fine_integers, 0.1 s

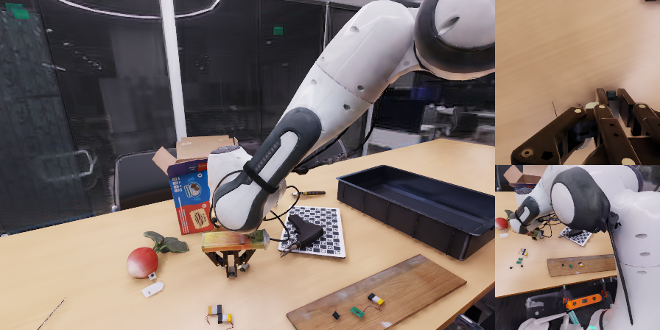R 588 270 24, 1 0 -100, 43 90 0, 18. Camera 106 480 506, 83 -46 -32, -49 -87 -2
58751,26971,2364,6985,30556,-5,1785

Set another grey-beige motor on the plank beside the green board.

56696,25800,6241,7009,30634,-8,19
